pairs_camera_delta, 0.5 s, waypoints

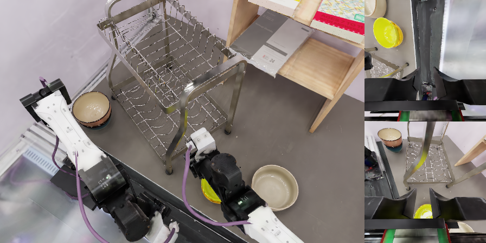R 38 86 881, -45 -56 69, 84 -53 12, 37. L -74 252 817, 53 48 70, -51 84 -18, 35. Camera 984, 0 -51 -86

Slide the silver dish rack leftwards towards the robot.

R: position x=-24 y=+17 z=-6 rotation rx=-5.7 ry=-10.3 rz=+0.0 grip=-1 | L: position x=+0 y=+0 z=+0 rotation rx=-0.1 ry=+0.0 rz=+0.1 grip=+1
